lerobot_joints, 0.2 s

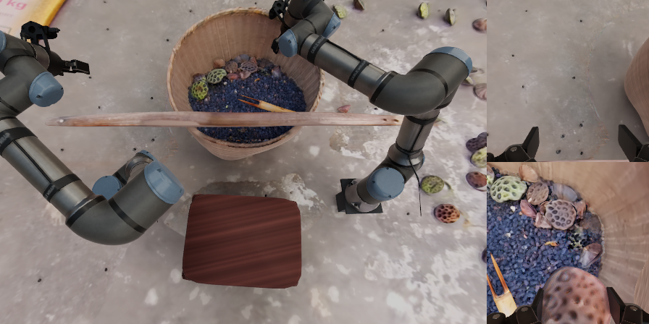R joints -50 -112 -78 -67 89 -3, 626 -171 449, 17 13 -98, 67 -74 2, 70. L joints -45 -54 -110 -86 71 41, 374 579 619, 47 0 -88, 1 -100 1, 88. Camera -227 19 1324, 34 -1 -94, -3 -100 0
{"right_j1.pos": -49.8, "right_j2.pos": -112.5, "right_j3.pos": -77.6, "right_j4.pos": -67.4, "right_j5.pos": 89.1, "right_j6.pos": -2.6, "right_grip.pos": 80, "left_j1.pos": -44.9, "left_j2.pos": -53.5, "left_j3.pos": -109.8, "left_j4.pos": -86.0, "left_j5.pos": 70.6, "left_j6.pos": 40.5, "left_grip.pos": 100}

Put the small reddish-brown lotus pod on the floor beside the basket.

{"right_j1.pos": -55.4, "right_j2.pos": -104.9, "right_j3.pos": -74.9, "right_j4.pos": -77.9, "right_j5.pos": 90.8, "right_j6.pos": -8.0, "right_grip.pos": 34, "left_j1.pos": -44.9, "left_j2.pos": -53.5, "left_j3.pos": -109.8, "left_j4.pos": -86.0, "left_j5.pos": 70.6, "left_j6.pos": 40.5, "left_grip.pos": 100}
